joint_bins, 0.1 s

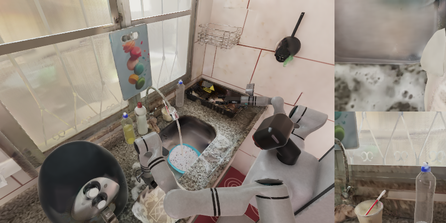R joints 2 111 -42 -122 -110 -77 150, 421 -327 195, 93 25 -27, 26 -97 -1, 64. L joints -53 -70 102 61 111 103 -109, 398 338 51, 4 1 -100, -100 -4 -4, 8. Camera 84 559 819, 52 -57 -63, -74 -67 0

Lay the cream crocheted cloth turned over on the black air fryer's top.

128 128 128 128 128 128 128 255 128 128 128 128 128 128 128 0
